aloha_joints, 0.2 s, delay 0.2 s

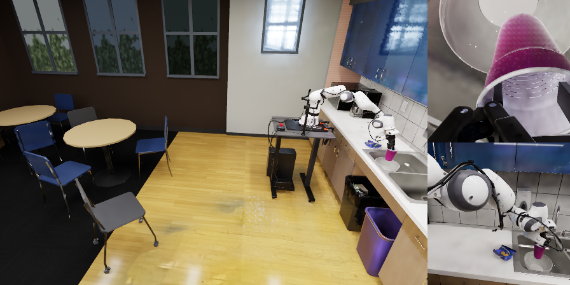R joints -39 66 -11 -64 20 150 -17, 588 -619 91, 28 -25 -93, 67 74 0, 53. Camera -818 -2785 1165, -12 88 -45, 99 13 0
[-0.681, 1.154, -0.196, -1.110, 0.358, 2.623, -0.301, 0.61]

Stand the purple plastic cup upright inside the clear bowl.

[-0.687, 1.168, -0.191, -1.102, 0.360, 2.628, -0.306, 0.61]
